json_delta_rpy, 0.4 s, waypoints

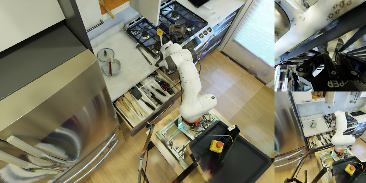R 708 -344 42, 58 -40 -71, 62 78 7, 19. Camera -130 579 1431, 38 -27 -89, -60 -80 -1

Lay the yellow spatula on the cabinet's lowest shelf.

{"arm": {"position": {"x": -10.4, "y": 33.9, "z": 69.1}, "rotation": {"roll": -0.3, "pitch": -0.8, "yaw": 4.0}, "grip": 0.00}}
